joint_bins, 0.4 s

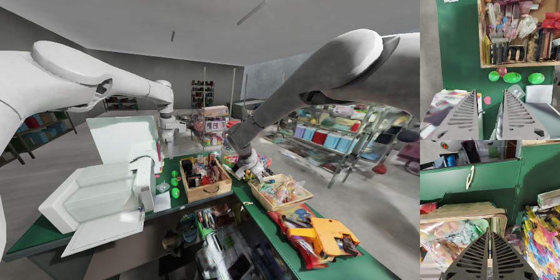R joints 78 -1 -152 -98 50 -43 49, 566 -255 95, 18 -52 -83, 95 32 1, 5. L joints -71 26 135 -65 -50 44 -66, 663 274 185, 13 5 -99, -92 -37 -14, 57. Base. Camera 52 24 566, 91 2 -41, 4 -100 4

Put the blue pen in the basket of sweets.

128 128 128 128 127 128 128 0 128 128 128 128 128 128 128 124 128 128 128
